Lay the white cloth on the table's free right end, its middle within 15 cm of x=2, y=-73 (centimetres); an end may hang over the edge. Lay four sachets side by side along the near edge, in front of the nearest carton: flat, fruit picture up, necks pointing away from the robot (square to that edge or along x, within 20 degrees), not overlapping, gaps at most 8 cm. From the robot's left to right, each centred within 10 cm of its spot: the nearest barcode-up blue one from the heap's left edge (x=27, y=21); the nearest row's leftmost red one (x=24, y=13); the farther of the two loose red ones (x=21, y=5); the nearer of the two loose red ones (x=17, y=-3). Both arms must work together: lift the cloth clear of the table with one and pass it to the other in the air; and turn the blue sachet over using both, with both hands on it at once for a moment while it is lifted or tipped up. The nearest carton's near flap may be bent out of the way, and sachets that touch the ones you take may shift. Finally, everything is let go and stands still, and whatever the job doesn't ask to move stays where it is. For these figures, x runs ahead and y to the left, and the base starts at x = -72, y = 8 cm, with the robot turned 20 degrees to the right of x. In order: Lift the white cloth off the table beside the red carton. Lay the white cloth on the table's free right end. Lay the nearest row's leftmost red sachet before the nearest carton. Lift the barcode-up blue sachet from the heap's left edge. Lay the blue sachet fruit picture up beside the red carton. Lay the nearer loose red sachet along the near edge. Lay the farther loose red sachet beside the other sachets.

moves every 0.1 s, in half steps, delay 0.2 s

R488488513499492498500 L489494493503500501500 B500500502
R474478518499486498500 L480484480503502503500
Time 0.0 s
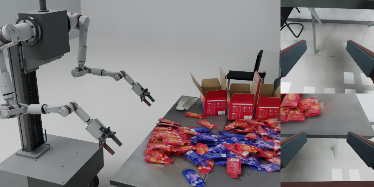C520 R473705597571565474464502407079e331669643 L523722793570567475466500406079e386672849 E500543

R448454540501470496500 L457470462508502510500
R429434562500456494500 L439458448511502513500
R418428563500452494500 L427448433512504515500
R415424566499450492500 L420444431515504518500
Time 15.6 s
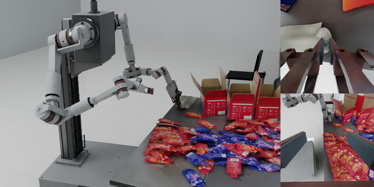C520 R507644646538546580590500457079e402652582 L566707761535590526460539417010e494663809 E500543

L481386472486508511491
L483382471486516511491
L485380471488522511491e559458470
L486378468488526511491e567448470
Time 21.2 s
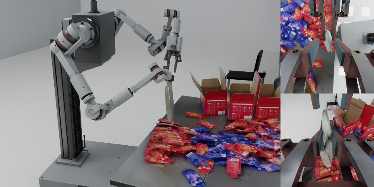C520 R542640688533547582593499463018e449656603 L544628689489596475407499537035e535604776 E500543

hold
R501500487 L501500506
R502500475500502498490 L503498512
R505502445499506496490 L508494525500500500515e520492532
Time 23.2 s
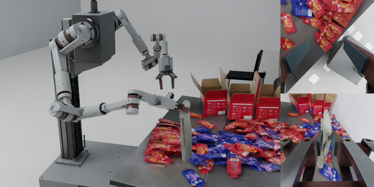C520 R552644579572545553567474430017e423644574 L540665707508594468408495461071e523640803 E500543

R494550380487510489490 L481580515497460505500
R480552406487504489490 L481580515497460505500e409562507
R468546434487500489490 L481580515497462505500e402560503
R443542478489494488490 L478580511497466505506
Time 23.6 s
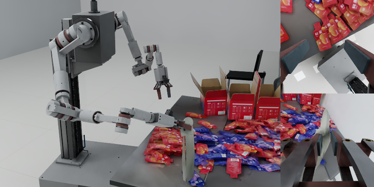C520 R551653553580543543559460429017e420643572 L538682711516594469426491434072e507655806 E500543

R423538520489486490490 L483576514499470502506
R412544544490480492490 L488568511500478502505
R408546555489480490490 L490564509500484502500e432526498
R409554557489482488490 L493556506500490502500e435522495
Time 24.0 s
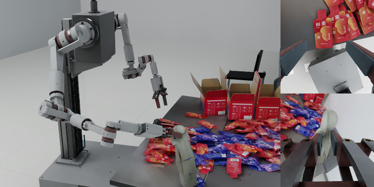C520 R535662552580539546560447440017e408645575 L534699713522593472446488417077e489665808 E500543

R411562556489484490490 L492552502499494504500
R417574550489486490490 L496536501
R427578546491488488490 L499522502
R437582540491492488490 L500510500e482504492
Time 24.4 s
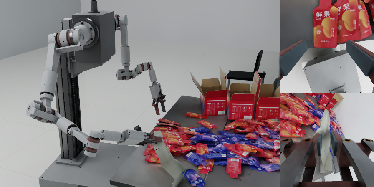C520 R516674563577536553561436454016e393650582 L533709714523593472451487414077e480668808 E500543

R447586535491494490490 Le481504488
R456586529494498491490
R465586525496500491490
R472578521496500491490
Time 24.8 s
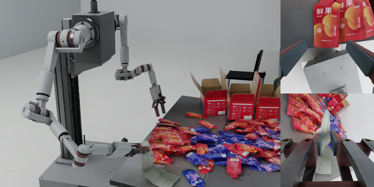C520 R505692571577532555557427462016e386655591 L533711714523593473451487414077e478669808 E500543

R479568515496500493490
R482556512
R482558512500500510482
R482552512499498513524 Le488502495
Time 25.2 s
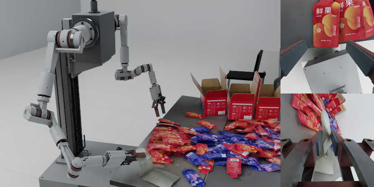C520 R503697572582522553545418464020e386658596 L533711714523593473451487414077e478669808 E500543

R482550512495496514524 Le490502494
R486538510495496512517
R497512503
R497510503
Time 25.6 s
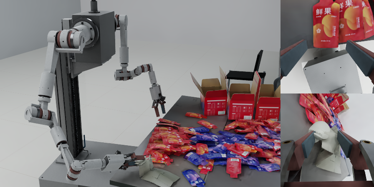C520 R501704573581526553549420465048e387659598 L533711714523593473451487414077e477669807 E500543

R499508502
R496510501
R496510501501500504506
R499510502
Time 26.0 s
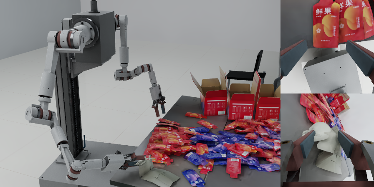C520 R501704573580526553549420465048e387659599 L533711714523593473451487414077e477669807 E500543

R497510503
R496508501
R496510501
R496510501
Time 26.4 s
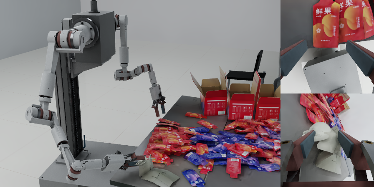C520 R501704573580526553549420465048e388659599 L533711714523593473451487414077e477669807 E500543

R497510503
R497510503
R497510503
R497508503
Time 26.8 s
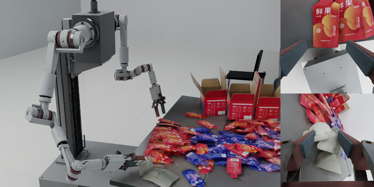C520 R501704573580526553549420465048e388659598 L533711714523593473451487414078e477669807 E500543

R486506495503500503508
R476502487
R461494474501502504514
R447490467
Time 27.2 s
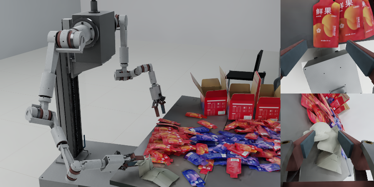C520 R499704572580526554550421465048e386658598 L533711714523593473451487414078e477669807 E500543

R451474468503508512500
R461456472504514518495
R469440483508520527504e435484520
R478428487512528534505e430478519
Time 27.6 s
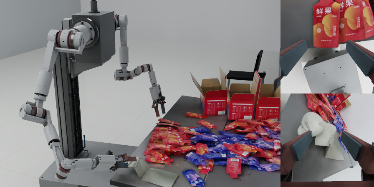C520 R489700567580533550555427459059e377655598 L533711714523593473451487414078e477669807 E500543

R486442493508520525508
R489468496504512518500
R493486496502506508500
R498496500
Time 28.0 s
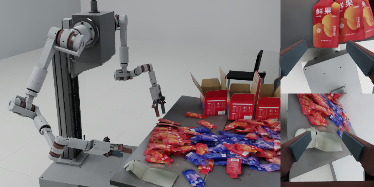C520 R485689565580545541561442445065e367651600 L533711714523593473451487414078e477669807 E500543

hold
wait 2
L500514498
L500528498
L500536500
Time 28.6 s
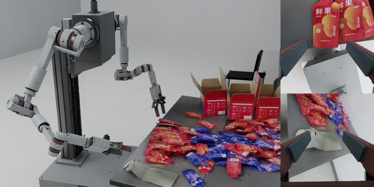C520 R485687565579546540561443445066e365650599 L533712714523593473451487414078e476669807 E500543

L500540500
L498530500
L499518502
L500506502
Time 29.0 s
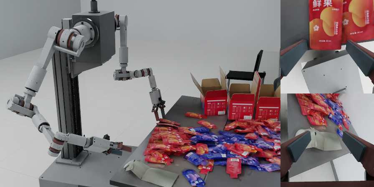C520 R485687565579546540561443445066e365650599 L533718713523593472450487414078e475669808 E500543

Le491502496
Le491502496
hold
hold
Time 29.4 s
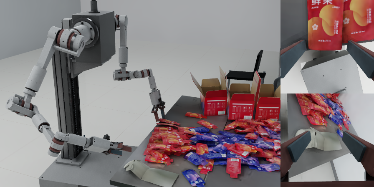C520 R485687565579546540561443445066e365650599 L533719713523593472451486414081e474670808 E500543

hold
L500496502502500500486
L500488502502500500486
L500492500500500498467
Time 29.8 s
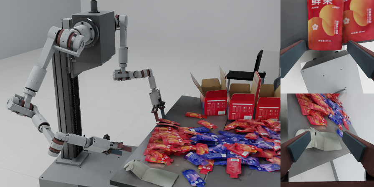C520 R485687565579546540561443445066e365650599 L533719713523593473451487414078e474670808 E500543

L500498498500502498474
L496502499500502500482
L498500500500500500482
L498500500500500502482
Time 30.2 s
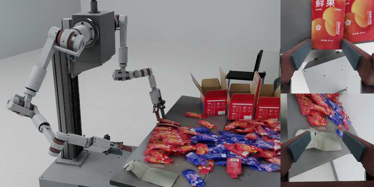C520 R485687565579546540561443445066e365650599 L534717714524593473451488414062e474670808 E500543

hold
hold
hold
hold
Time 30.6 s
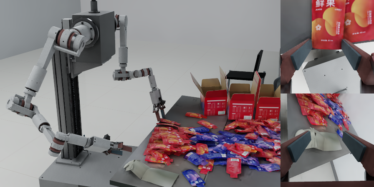C520 R485687565579546540561443445066e365651600 L534717714524593473451488414062e474670808 E500543

R522500524499504506500 L500488502
R546500549500510510500 L503472505
R576500585504514516500 L514464525500498498490
R598498608505518521500 L525460543501496498490
R602498618503518522505 L538476573505496497490
R606496616503518520505 L551490591505494497490
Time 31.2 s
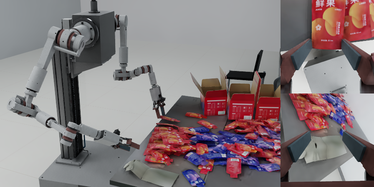C520 R499688580576556532561454435066e368654603 L535711719523594474452488413061e476670811 E500543

R606494616503518520506 L556498604505492497490
R608492616503520520500 L557500608505494497490
R610490615503520520500 L556500610507494496490
R615488618505518519500 L558500611507492496490e504496559
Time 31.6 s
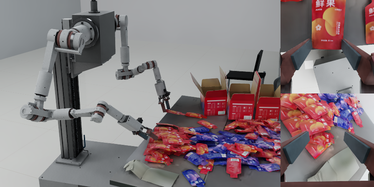C520 R518689601570568522557465426071e382660606 L545710737526594478455492411061e478670820 E500543

R615488618504518517505 L554504604505492497490e501496553
R613490619504518517505 L551506601505492497490
R610498615506516517505 L541514583506494499490
R608504614506514515500 L533522566504496499490
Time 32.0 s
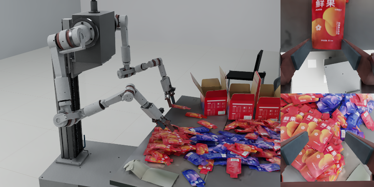C520 R541689625561578513549476416074e415668618 L556710760530594484460497408061e480669832 E500543

R604514609504514516500 L521528542
R601520605504512516500e618462564 L512530526502498500490
R599526606505508513500e607456559 L505522513
R597532596503508512500 L501514504
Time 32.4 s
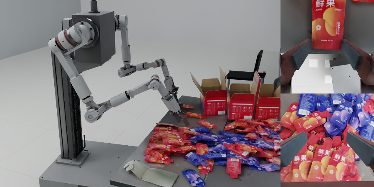C520 R566694651549587509540487409077e448663637 L563715772531594487463499407061e479667841 E500543

R593538597503508514500 L500506500502500500514
R593538597503508514500 L500502502502500500512
R582536583503506512500 L502500500500500498509
R569538572502504510500
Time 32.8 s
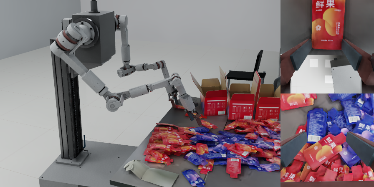C520 R587703671541591508534493406077e469651648 L563717773531594488463500407071e478667842 E500543

R536526539501504506500e547454509
R509514512e517486492
R502508500
hold
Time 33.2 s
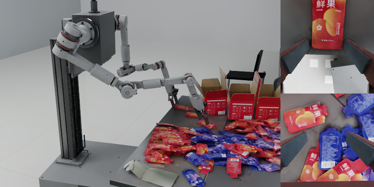C520 R597707681538592508533495406077e481640654 L563718773532594488463501407072e478668842 E500543

hold
hold
R503504493
R503506485500502500500
R503504485
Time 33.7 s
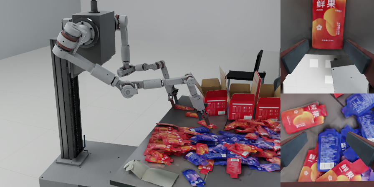C520 R597708681538592508533495406077e481640653 L563718773532594488463501407072e478668842 E500543

R501510494500504500500
R500516500500506500500
R500516500
R500516500
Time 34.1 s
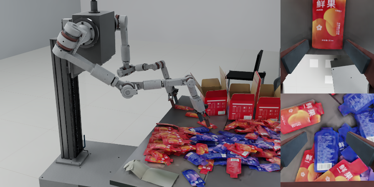C520 R597709679538592507531495405077e481640652 L563718773532594488463501407072e478668842 E500543

R500510500
R500510500e501502487
R500512500e503502485
R500510498
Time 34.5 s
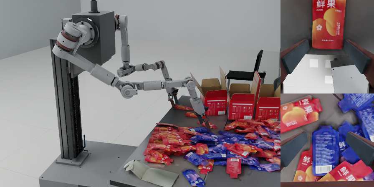C520 R597713680538592507530496405077e481640652 L563718773532594488463501407072e478668842 E500543

R500510498
R500510500
R500510500
R498508500
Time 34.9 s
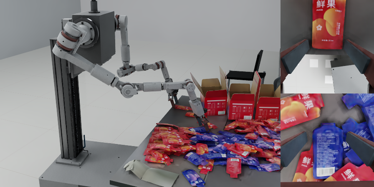C520 R596716679537593507530495405077e481641651 L563718773532594488463501407072e478668842 E500543

R500508500
R500508500
R500508500
R500510500
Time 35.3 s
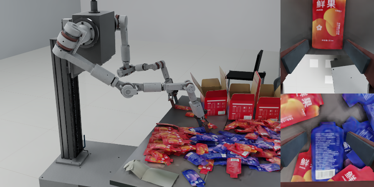C520 R596718679537593507529495405077e481640651 L563718773532594488463501407072e478668842 E500543

R498506500
R498506500
R500508500
R500508500
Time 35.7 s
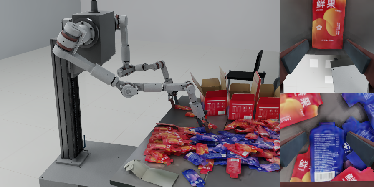C520 R597718678538592507529495405078e482640651 L563718773532594488463501407072e478668842 E500543

R500508500
R500506500e504500489
Re502500489
R499504496
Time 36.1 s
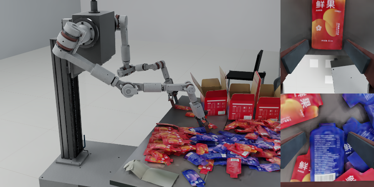C520 R598719679538592507529495405080e482640651 L563718773532594488463501407072e478668842 E500543

hold
hold
hold
R498494499500500500486
R498486499500500500486
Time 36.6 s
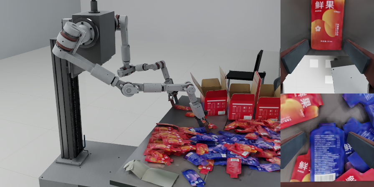C520 R598719679538592507529495405080e482640650 L563718773532594488463501407072e478668841 E500543

R498492500500500500467
R498500500500500500474
R500502502500500500482
R492510502500498502485
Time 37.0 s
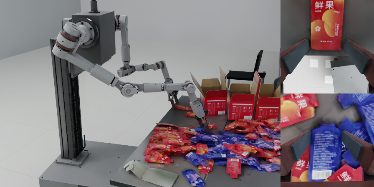C520 R598716676539592506528494404060e481640649 L563718773532594488463501407072e479668841 E500543

R496502501500498500485
R498504500500500500485
R498504500
R498504500
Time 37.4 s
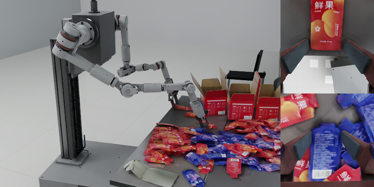C520 R598716676539592506529494404059e481640649 L563718772532594488463501407072e479668841 E500543

R498504499
hold
R496502501
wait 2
R498504500
R505500503500500498490 L498488499
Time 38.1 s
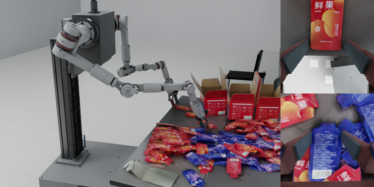C520 R598716676539592506529494404059e481641649 L563718772532594488463501407072e479667841 E500543

R510496506501500496490 L499474496499500502500
R517490510504498491490 L497458478489498505500
R523486511505498488490 L497444462481496507500
R513468509515504494490 L491448438470494511500
R504452507527506500490 L490454416460494514500
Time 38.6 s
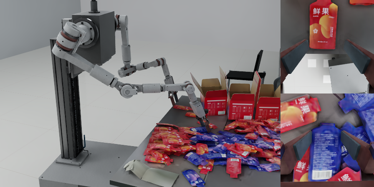C520 R600716679543590508529495405059e480641649 L562711769529594483463495407072e480667839 E500543

R486442501541508507490 L487460402452490516505
R469434499552510510490 L484464393447488519505
R458438498560508510490 L482466391447490519506
R446448497564508511490 L483464395446488515500
